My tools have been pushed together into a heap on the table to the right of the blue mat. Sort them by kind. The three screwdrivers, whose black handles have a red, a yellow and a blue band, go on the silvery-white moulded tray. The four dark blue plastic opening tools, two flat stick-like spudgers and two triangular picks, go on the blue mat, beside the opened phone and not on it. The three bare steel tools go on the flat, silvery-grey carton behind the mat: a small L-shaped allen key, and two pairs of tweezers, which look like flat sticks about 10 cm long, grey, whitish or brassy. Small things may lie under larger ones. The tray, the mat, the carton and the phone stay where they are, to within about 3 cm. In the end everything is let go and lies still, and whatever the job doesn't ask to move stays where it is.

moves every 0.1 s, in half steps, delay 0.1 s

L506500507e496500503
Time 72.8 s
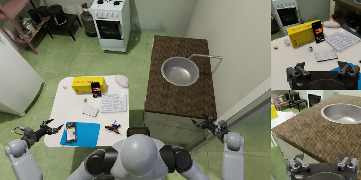C558 R607770359464558573590501543090e614739219 L361769351536557573589502455090e386741225

L521498525500506500500e487496514
L546496552502514501500e474492532
L572494578504522502500e462488548
L597494594504528502500e453482562
L622494603501532503500e446474578
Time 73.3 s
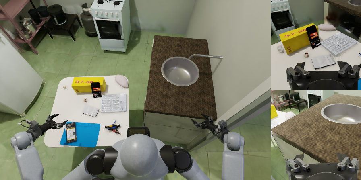C558 R607770359464558573590501543090e614739219 L371768363543557570584503446090e381739232

L646496603500536504500e444466591
L667498596500540504500e447458603
L684506584497542505500e451448614
L694514566494542508500e458436624
L699524542492542512500e469424629
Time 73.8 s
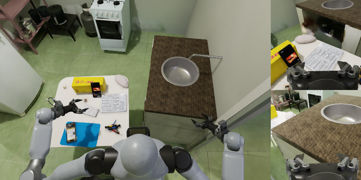C558 R607770359464558573590501543090e614739219 L416768389563559551559506420090e369726260

L692536514489542515500e481412630
L679548491485540517500e496404633
L660562469484536521500e512396631
L629572450484532525500e528386619
L598580437484528530500e544384613
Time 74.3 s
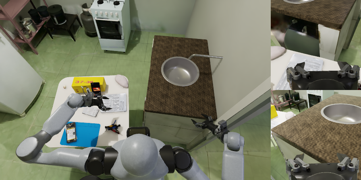C558 R607770359464558573590501543090e614739219 L455778388565572525533503406090e367705289

L564586428482522534500e560384603
L529584423483518536500e572384591
L494582427485512537500e584390576
L467572434489508539500e589396564
L446562440490506540500e593406552
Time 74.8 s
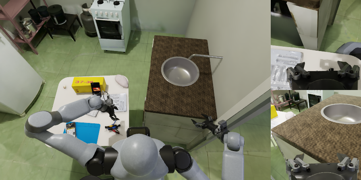C558 R607770359464558573590501543090e614739219 L465799372543590505518497402090e384677313

L432548446493502539500e594416539
L423536457496500538500e590426529
L419522465497498534500e585438522
L424512473499498530500e573450514
L436506481500498524500e560462508
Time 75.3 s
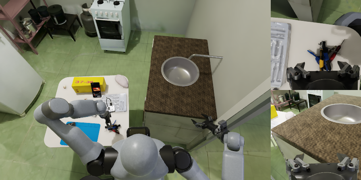C558 R607770359464558573590501543090e614739219 L448809361513599501518498402090e405659322

L451502486500498518500e546474506
L470500493499498511500e528484502
L488498497e511494501
L496500500
hold
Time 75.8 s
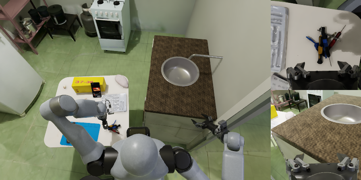C558 R607770359464558573590501543090e614739219 L440809359502600500519500402090e414654324

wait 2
L496518500500502500460
L494536499500506500460
L495558497500510500460
L496570498500512500460
L498554495498508499471
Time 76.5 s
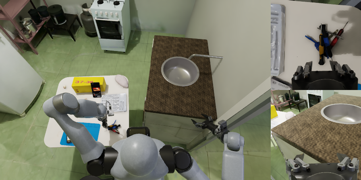C558 R607770359464558573590501543090e614739219 L439817359501600501514501401043e413658329

L502542496498504499483
L501540503500500500495
L502532501
L502518501
L502506501503500499480
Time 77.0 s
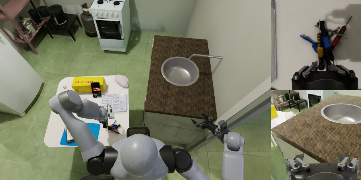C558 R607770359464558573590501543090e614739219 L439827358502600500512500401020e413666337

L502502501503500499480
L501500498500500500489
L501500498500500500489
L503500499500500500489
L502490501
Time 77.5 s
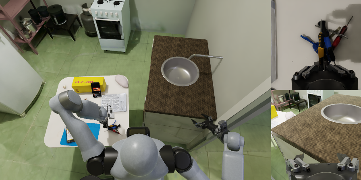C558 R607770359464558573590501543090e614739219 L439828359502600501512501401012e413667337

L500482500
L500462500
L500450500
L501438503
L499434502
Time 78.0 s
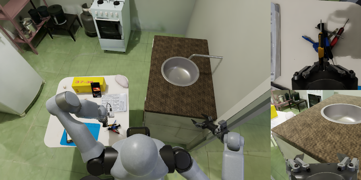C558 R607770359464558573590501543090e614739219 L439818358502600501512500401008e413661331

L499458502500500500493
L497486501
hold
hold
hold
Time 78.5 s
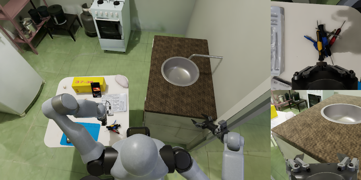C558 R607770359464558573590501543090e614739219 L439813359502600501512500401000e414656326

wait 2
L504504500500500500519
L506506501500498500519
L508510502500498500516
L508510502
L508510502500498500500
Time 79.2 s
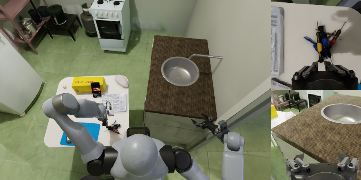C558 R607770359464558573590501543090e614739219 L440815358502600501513500401018e414657328

L507508503
L507508503
L509508504502498501500
L510510502500496500500
L509510500
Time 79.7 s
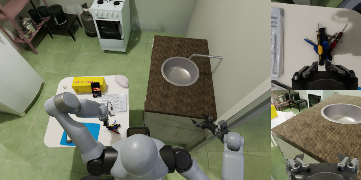C558 R607770359464558573590501543090e614739219 L442816359502600501515500401018e414658330

L507510503e517504515
L505506504e519500511
L501508503501498503500
L502510501
L504512500
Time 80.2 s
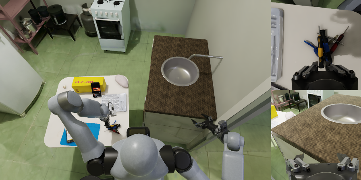C558 R607770359464558573590501543090e614739219 L443819359501600501516500401018e417660333

L502512501
L502512501500498500500
L504512502
L504512502
L503512504500498500500
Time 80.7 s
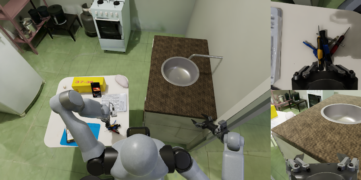C558 R607770359464558573590501543090e614739219 L444821359502600501517500401018e417662335

L501510503
L501512503
L501512503e512506512
L502512501e512506512
L497512501
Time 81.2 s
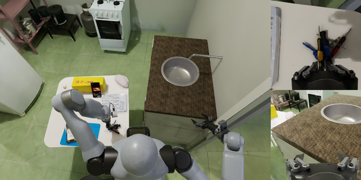C558 R607770359464558573590501543090e614739219 L445824359502600501518500402018e418664337

L498512499
L499510502
L499508502
L501508503
L501508503
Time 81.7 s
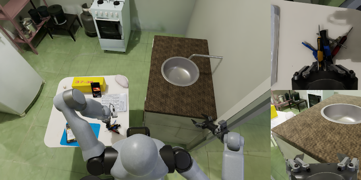C558 R607770359464558573590501543090e614739219 L444826359502600500518500402018e418665339

L501508503
L501508503
L501504503
hold
hold
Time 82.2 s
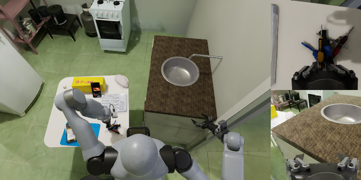C558 R607770359464558573590501543090e614739219 L444827359502600500518500402018e418666340

hold
L501500503500498500482
L502500501500498500482
L500492500500500500489
L500484500500500500489
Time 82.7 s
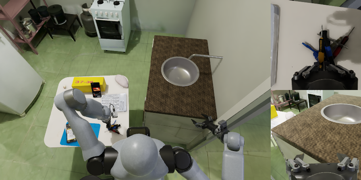C558 R607770359464558573590501543090e614739219 L445827359502600500518500402012e418665338

L498464499500500500489
L499450497
L500438500
L500434500
L497458501
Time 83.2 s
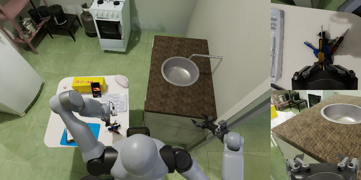C558 R607770359464558573590501543090e614739219 L445815359502600500518500402012e419658332

L497486501
L498500495
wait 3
L498500528
L494500559
L493498572502502501490
